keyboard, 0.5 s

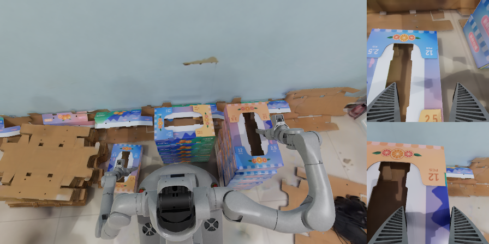R 466 1047 555, 4 83 56, 99 -8 6, 95. L -452 1578 504, 9 87 49, 100 -7 -7, 118. Camera 1746, -1 86 50, 100 1 0

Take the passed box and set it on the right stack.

R> d13 f22 k3 e1 x6 L> a4 f20 w3 k1 l2
